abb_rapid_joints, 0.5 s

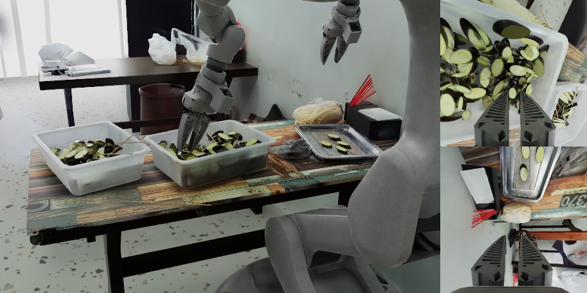R joints -2 -29 -63 -48 -73 63 51, 778 -295 255, 52 -15 -84, 14 99 -9, 39. L joints -9 21 128 -54 11 -33 -63, 614 277 68, 11 34 -94, -33 90 29, 29. Camera -570 611 534, 88 -32 -36, -35 -94 0
T_ROB_R: MoveAbsJ [-2.3,-29.4,-63.0,-47.6,-73.2,63.2,51.2], vmax, fine, tool0;
T_ROB_R: g_MoveTo 38.9;
T_ROB_L: MoveAbsJ [-9.1,20.7,128.3,-54.1,11.0,-33.1,-63.0], vmax, fine, tool0;
T_ROB_L: g_MoveTo 28.7;

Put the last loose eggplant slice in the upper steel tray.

T_ROB_R: g_MoveTo 40.3;
T_ROB_L: MoveAbsJ [-7.3,19.0,128.5,-49.9,11.1,-34.9,-61.7], vmax, fine, tool0;
T_ROB_L: g_MoveTo 18.3;
